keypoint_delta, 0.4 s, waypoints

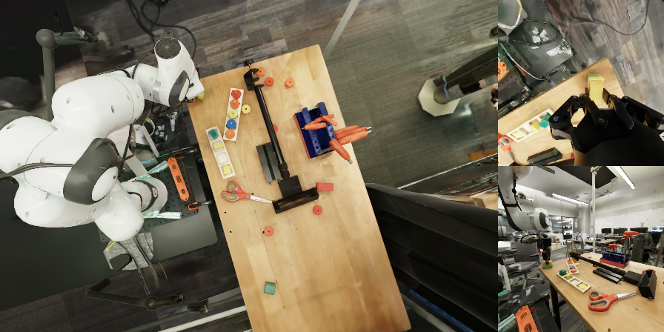R -217 1030 354, 0 100 -2, 25 2 97, 31. Camera 1072, 0 100 6, 100 1 0

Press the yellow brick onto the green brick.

R499502499509501534494500473
